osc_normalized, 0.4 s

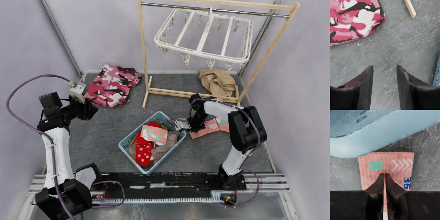R 269 -191 29, -8 23 -97, 94 33 0, 2. L 278 312 237, 81 -39 -43, -43 -90 1, 32. Camera -193 1 891, 57 -2 -82, -1 -100 2

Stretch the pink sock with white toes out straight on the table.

[0.000, 0.001, 0.005, 0.006, -0.003, -0.004, 1.00, 0.000, 0.000, 0.000, 0.000, 0.000, 0.000, 0.27]
